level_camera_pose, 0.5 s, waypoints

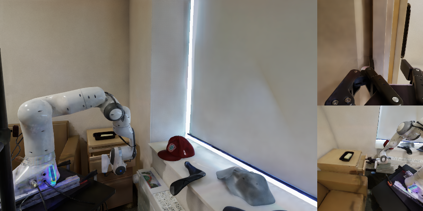R -387 581 1281, -43 7 90, 0 -100 7, 56. Camera 521, 0 12 99, 100 -2 0
R403645570457507590500400507056

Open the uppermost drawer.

R412639552456501590500400501056
